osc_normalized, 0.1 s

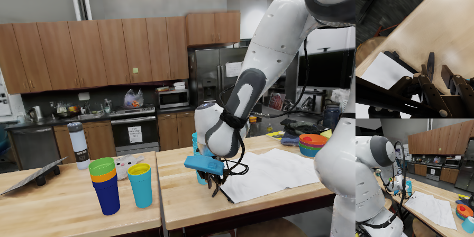R 373 180 38, 7 -8 -99, 75 66 0, 31. Camera -215 454 491, 94 -24 -24, -27 -96 -9

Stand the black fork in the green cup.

[0.000, -0.002, -0.016, 0.000, 0.000, 0.000, 0.30]
